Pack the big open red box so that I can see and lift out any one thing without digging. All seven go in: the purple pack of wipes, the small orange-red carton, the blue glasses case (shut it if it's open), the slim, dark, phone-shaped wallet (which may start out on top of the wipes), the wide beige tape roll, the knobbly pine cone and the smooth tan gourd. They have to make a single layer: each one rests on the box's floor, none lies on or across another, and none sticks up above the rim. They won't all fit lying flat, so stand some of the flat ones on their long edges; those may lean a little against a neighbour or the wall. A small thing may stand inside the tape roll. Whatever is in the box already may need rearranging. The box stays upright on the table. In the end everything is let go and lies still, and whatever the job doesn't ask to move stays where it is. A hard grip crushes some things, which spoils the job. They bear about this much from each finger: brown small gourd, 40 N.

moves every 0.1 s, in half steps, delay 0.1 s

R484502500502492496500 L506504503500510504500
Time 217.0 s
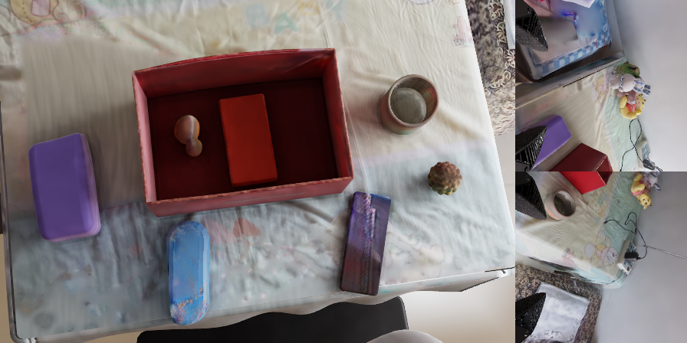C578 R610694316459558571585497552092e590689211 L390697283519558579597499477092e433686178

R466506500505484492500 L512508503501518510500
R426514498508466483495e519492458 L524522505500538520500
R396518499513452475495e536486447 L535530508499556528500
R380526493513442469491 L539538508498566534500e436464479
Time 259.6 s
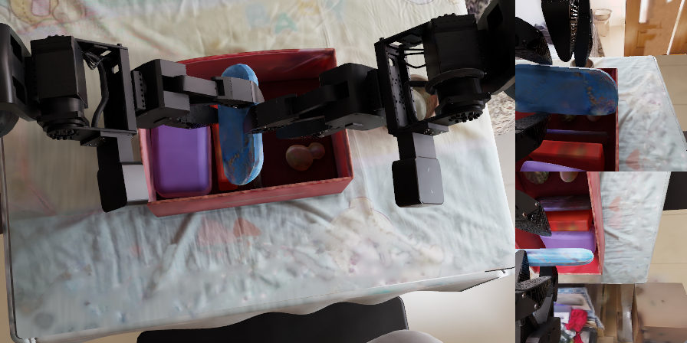C578 R501699304430571492430429491054e614647267 L499706313570571510430571491061e411654242

R494504497500500500460
R498502498500500500467
R498502498500498500485
R498502498500498500487
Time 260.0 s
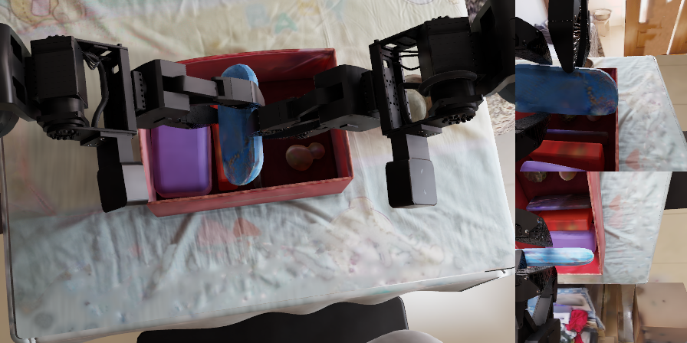C578 R500700304429570492430429491025e613648267 L499706313570571509430571491061e411654242

R498502498500500500487
R498500498500500500487
hold
hold
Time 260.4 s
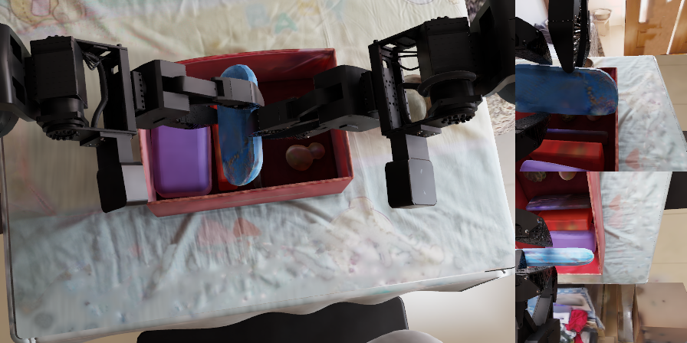C578 R500700304429570492430429491025e613648267 L499706313570571509430571491061e411654242

hold
L500500500500500500516
L500500500500500500516
L490488499500500500513
L478478498500500500506
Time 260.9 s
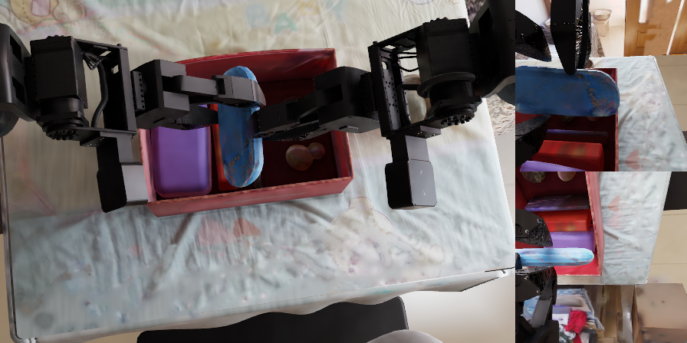C578 R500700304430571492430429491025e613648267 L499705312571570509430571491074e410653241

R502500504503500490490 L444462494500500504500
R505502509504500478490 L421450488499500506500
R509504513507498456490 L395462483501498514500
R516510518509500437490 L382482475500500520500
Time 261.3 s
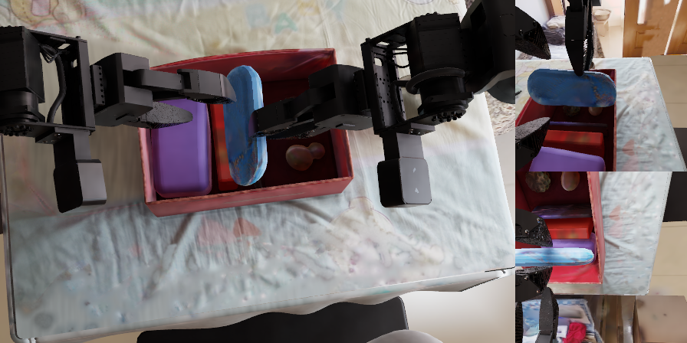C578 R503703306445583494417445490025e608646271 L484696310568573509428568490075e404647238

R510512517510498429490 L376492471498500522500
R512522517510496427490 L376494471495498524500
R508558517508498445490e406500534 L382496471498498522500e471476469
R507590513506500462490 L390494474498500520500e477480473
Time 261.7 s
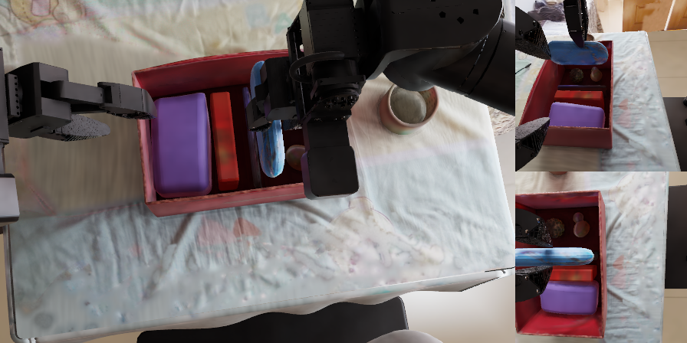C578 R505708309490600500401490486025e592643280 L460694304555583507418556490075e396640232

R510606505502502480490 L422496482497498514500
R504602498 L449498491499498510500
R506596499 L475504491
R504594498 L488504497
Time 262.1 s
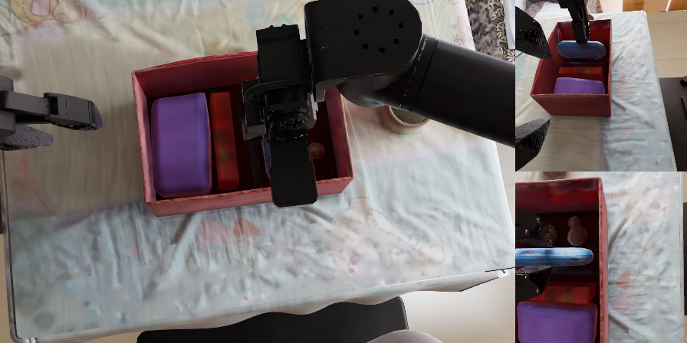C578 R506729310498600501401499487025e583648280 L449693301550586507414550489075e394637229

R494568497 L494504497
R486542497 L496504498
R476518497 L496506498
R478510498 L496506498
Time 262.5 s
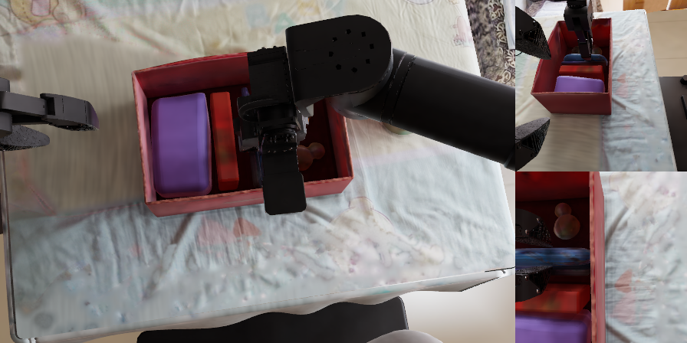C578 R504739309499600501401499487025e578652279 L449693301550586507414550489075e394637229

R486508499 L496504498
R494508499
R500506502
R502504502
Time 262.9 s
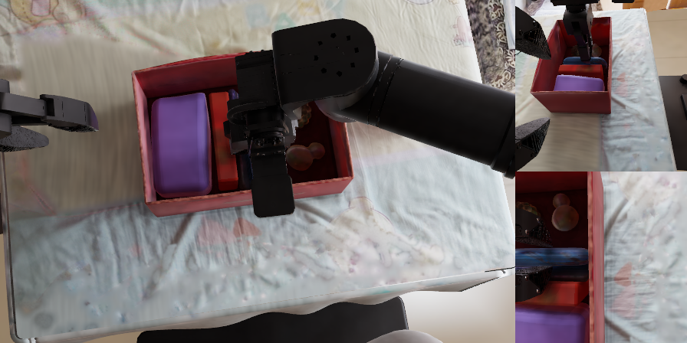C578 R502739309499600501401499487025e576652279 L449693301549587507414550489075e394637229

R502504502
R502504502
R502504502
R502504502
R502504502
R502504502
R502504502500500500514
R504504502500500500506
R504504502
